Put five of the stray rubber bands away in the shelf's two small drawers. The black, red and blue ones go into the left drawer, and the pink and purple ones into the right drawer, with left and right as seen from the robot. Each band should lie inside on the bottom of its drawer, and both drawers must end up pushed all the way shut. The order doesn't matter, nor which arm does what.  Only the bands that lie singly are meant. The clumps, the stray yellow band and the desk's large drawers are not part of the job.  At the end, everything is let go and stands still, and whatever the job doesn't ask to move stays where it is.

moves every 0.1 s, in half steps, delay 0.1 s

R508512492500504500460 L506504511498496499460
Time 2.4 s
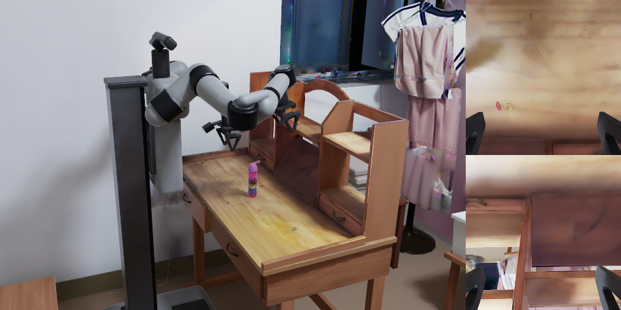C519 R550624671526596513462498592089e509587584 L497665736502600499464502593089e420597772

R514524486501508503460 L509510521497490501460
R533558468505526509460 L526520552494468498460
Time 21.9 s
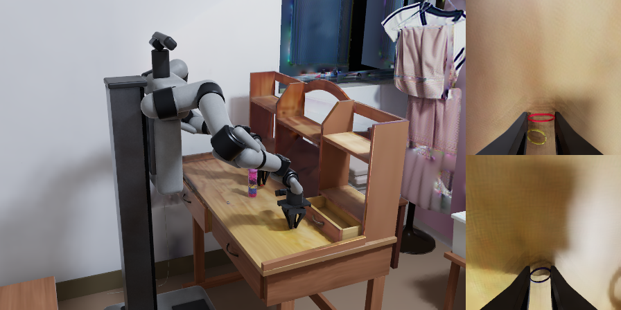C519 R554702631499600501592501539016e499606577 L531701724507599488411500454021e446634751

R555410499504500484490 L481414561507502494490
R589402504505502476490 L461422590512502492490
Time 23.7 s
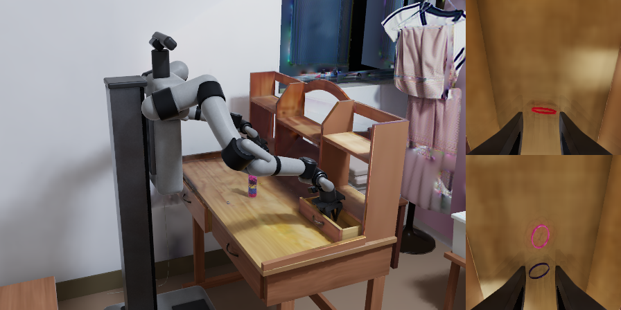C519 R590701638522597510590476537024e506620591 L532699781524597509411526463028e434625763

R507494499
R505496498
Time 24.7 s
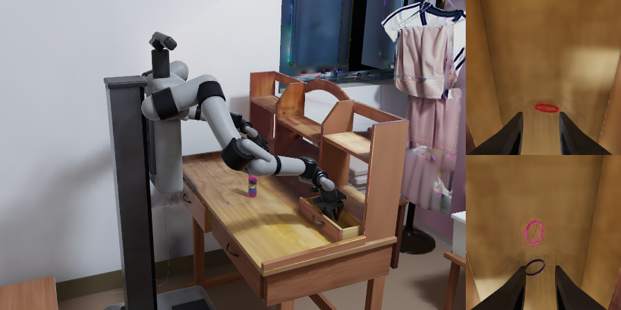C519 R591701638523597510589475537024e506620591 L532698781525596511411527464028e434624763

L470410488
L453400468499498502506
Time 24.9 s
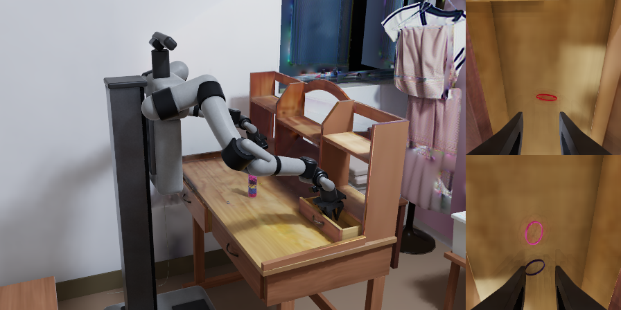C519 R591701638523597510589475537024e506620591 L531691779525596510411527464028e431620766

L437404453499498502506
L421444418
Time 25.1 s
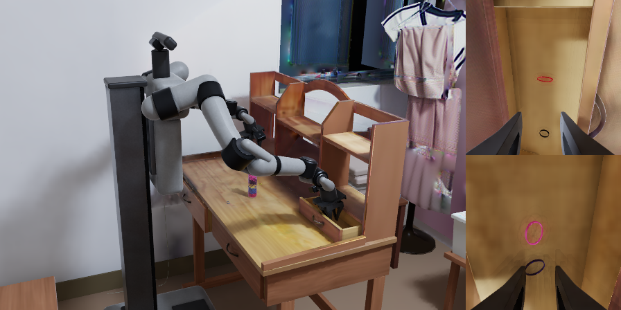C519 R591701638523597510589475537024e506620591 L527679775526596510411528464031e426613769

L411482405
L409516389498500506500
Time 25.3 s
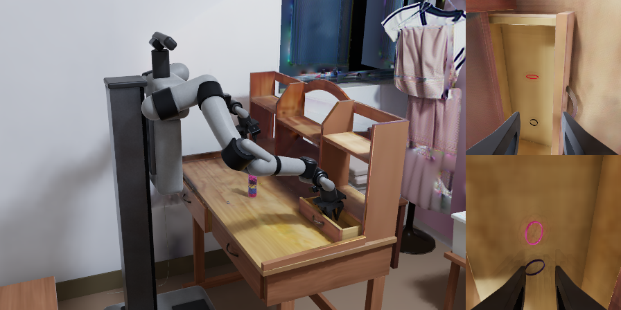C519 R591701638523597510589475537024e506620591 L520673767527596511411529464033e421607771

L416528388
L431530385500504506500
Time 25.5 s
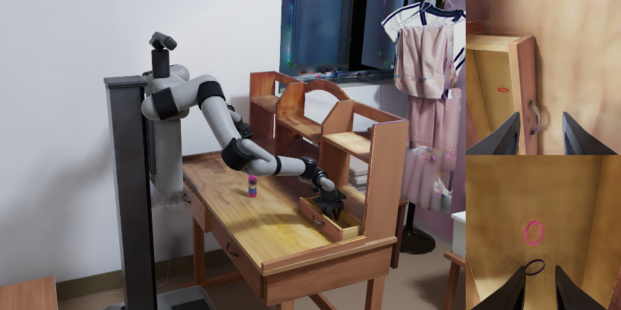C519 R591701638523597510589475537024e506620591 L511676754525596509411526464033e418603771

L448508390503506503500e535470493
L481496388500512500500
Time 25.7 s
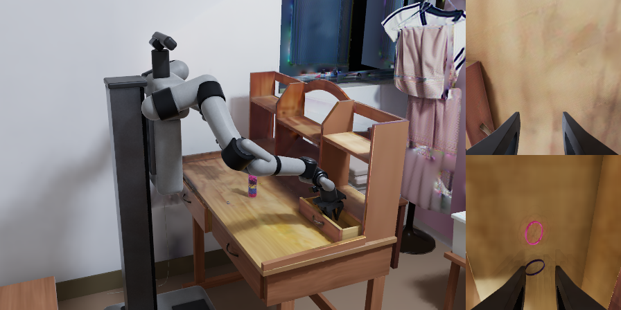C519 R591701638523597510589475537024e506620591 L500681741519598508409521464033e420600770

L488502383498518506500
L488514372495522513500
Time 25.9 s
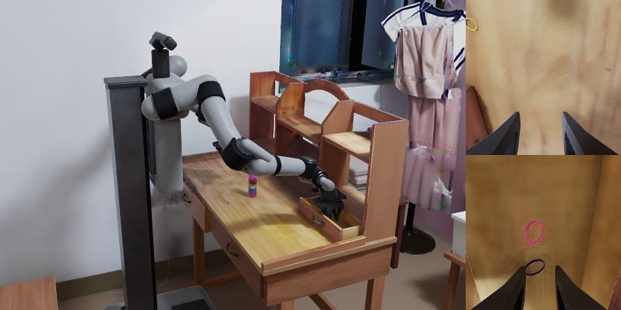C519 R591701638523597510589475537024e506620591 L498681730519598507407521470033e425601769

L491518364493524517500
L507516367497522514500
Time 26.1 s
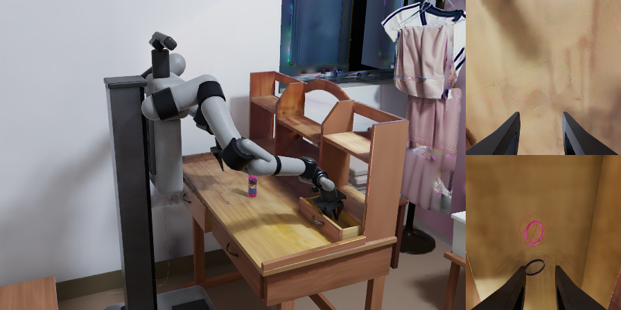C519 R591701638523597510589475537024e506620591 L495684716513599503404514477033e432606766

L512516365497522514500
L508528371495522513500
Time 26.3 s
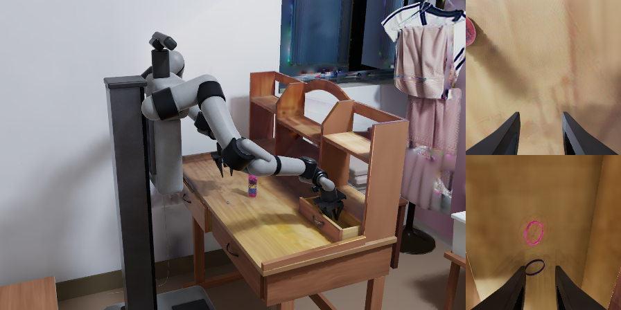C519 R591701638523597510589475537024e506620591 L495686703508600502402508484033e443611762

L507536384496518509500
L499548419498512510500e558544444
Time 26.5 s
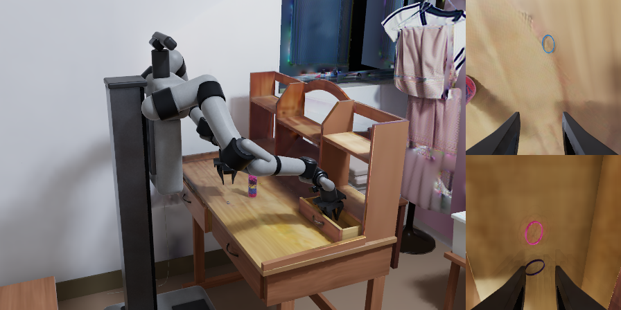C519 R591701638523597510589475537024e506620591 L497689691505600501400505492033e453616756

L495556448499506508500e527540459
L497544477
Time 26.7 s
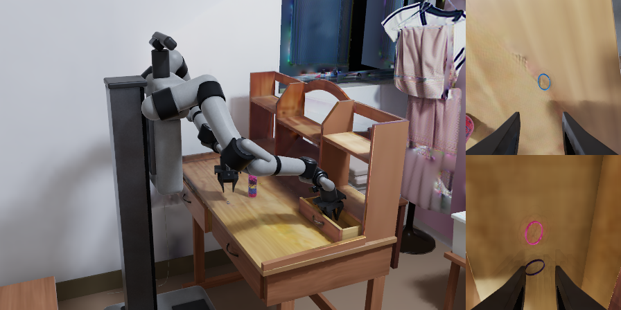C519 R591701638523597510589475537024e506620591 L498694684503600501400503495033e458621750

L491532490
L493514495
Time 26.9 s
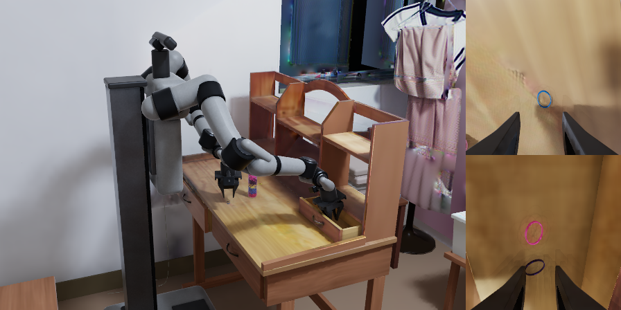C519 R591701638523597510589475537024e506620591 L497698683502600501400502495033e459623748

L496508498
L499502497
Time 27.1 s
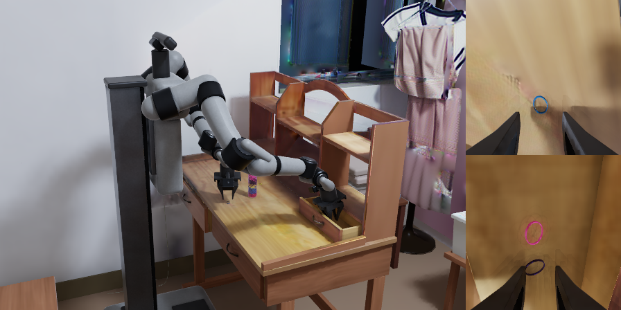C519 R591701638523597510589475537024e506620591 L497699683501600501400501495033e459624748

hold
L496502498
L496502498
hold
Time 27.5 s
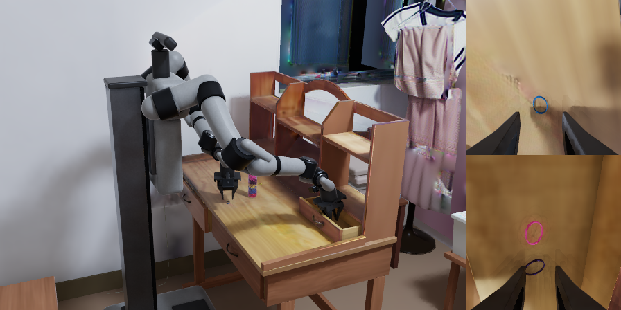C519 R591701638523597510589475537024e506620591 L497700683501600501400501495033e458624748

hold
hold
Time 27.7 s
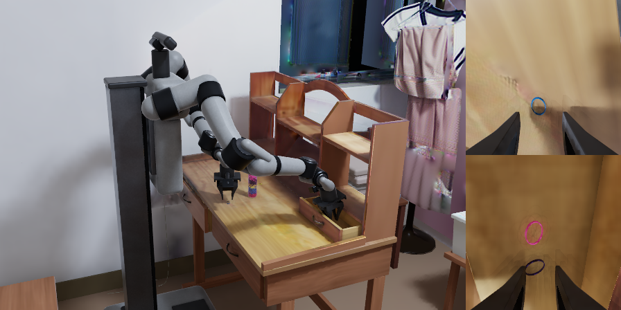C519 R591701638523597510589475537024e506620591 L496700683501600501400501495033e458624748

hold
L502508501
L503514499499502502500
L502514501
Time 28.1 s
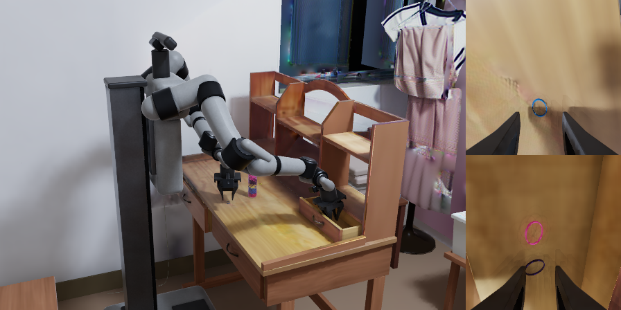C519 R591701638523597510589475537024e506620591 L497701683500600500400501496033e458624748

L501510498
L501508498
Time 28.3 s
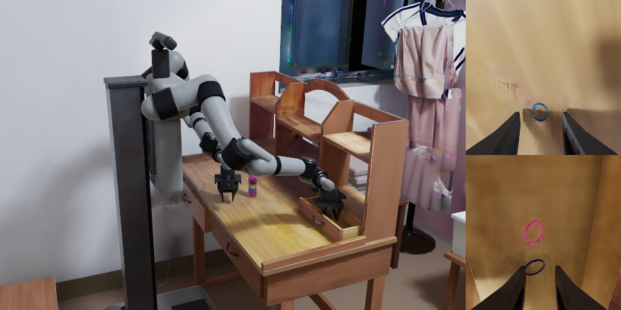C519 R591701638523597510589475537024e506620591 L497702683500600500400500496033e458625748

L501508498
L503506499
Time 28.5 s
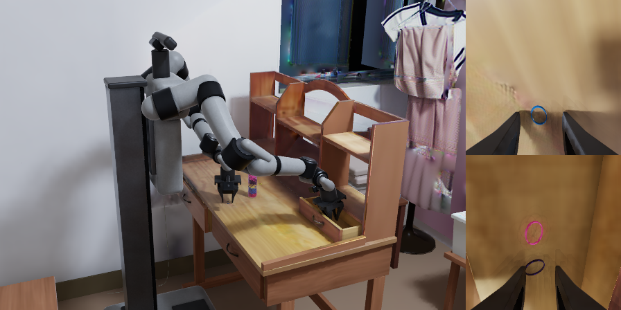C519 R591701638523597510589475537024e506620591 L497703683500600500400500496033e458626748

L503506499
L501506498
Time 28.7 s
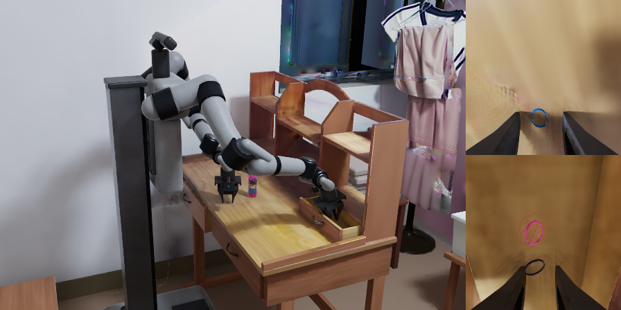C519 R591701638523597510589475537024e506620591 L497704683500600500400500496033e458626747

L501508498
L501506498
L501506498
L501506498
L501506498
L501506498
L501506498
L501506498
L501506498
L501506498
L501506498
L501506498
L501506498
L501506498
L501504498
L501500498
L501502498501500498476
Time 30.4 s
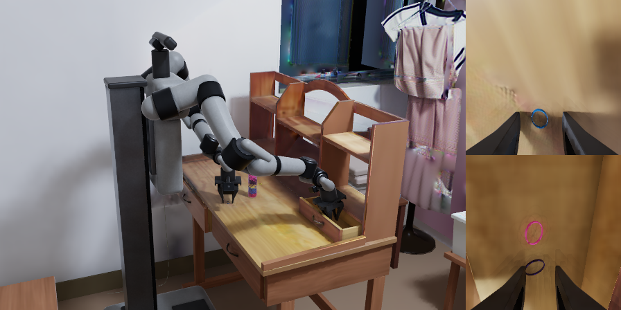C519 R591701638523597510589475537024e506620591 L497704683500600500400500496033e458626747

L501502498501500498476
L498502499500500500479
